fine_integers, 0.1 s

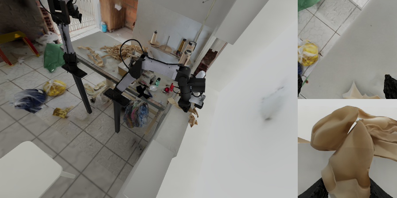R 72 -717 221, 1 -48 -87, -100 -1 -1, 38. L 330 526 210, 29 27 -92, 62 -79 -4, 90. Camera -456 -611 798, 60 16 -78, 50 -84 20
7167,-71710,22108,19528,-19317,5129,3848,32963,52606,20982,-27688,-9455,-5473,8978

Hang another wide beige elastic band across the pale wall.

6715,-71221,21805,19632,-19562,4740,3524,33876,52661,21647,-28026,-9066,-6097,9090
